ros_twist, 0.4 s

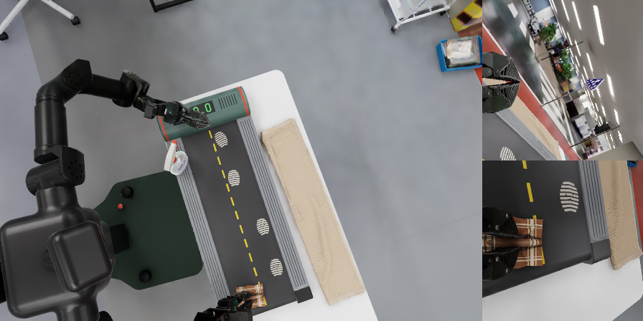R 442 -346 85, 58 -6 -81, -12 -99 -1, 12. L 452 341 212, 84 -54 4, -48 -78 -39, 0. Camera 490 21 1477, 4 12 -99, 97 -25 1

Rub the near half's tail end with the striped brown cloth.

right_twist: {linear: {x: -0.012, y: 0.137, z: 0.000}, angular: {x: -0.01, y: -0.01, z: 0.11}}
right_gripper: {position: 0.000}
left_twist: {linear: {x: 0.000, y: 0.000, z: 0.000}, angular: {x: 0.00, y: 0.00, z: 0.00}}
left_gripper: {position: 0.000}
